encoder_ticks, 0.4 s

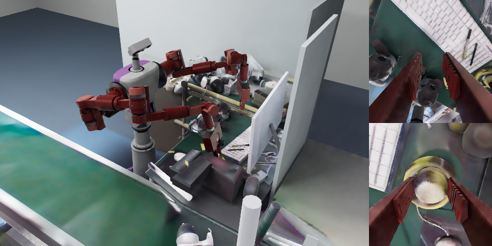R joints 17 90 -17 -65 98 72 52, 582 -49 71, 29 6 -95, 22 -98 1, 39. L joints -18 69 -6 -74 -100 107 -92, 562 260 213, 4 3 -100, 59 -81 0, 24. Camera 1208 -1304 1229, -46 69 -56, 83 56 0
2236,3075,1858,1304,3166,2862,2641,39,1841,2829,1974,1203,907,3268,1005,24

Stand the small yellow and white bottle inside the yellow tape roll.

2222,3078,1850,1305,3157,2849,2647,22,1843,2830,1974,1204,906,3266,1006,25
